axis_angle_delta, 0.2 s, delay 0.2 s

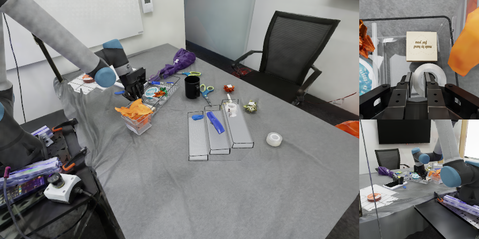R 514 29 47, 9 -35 -93, -92 -39 6, 17. Camera 264 -727 611, 40 62 -67, 81 -58 -6

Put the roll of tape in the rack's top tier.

position: 1.4 0.4 5.8; rotation: -0.09 -0.99 -0.06 0.2; gripper: 0.0
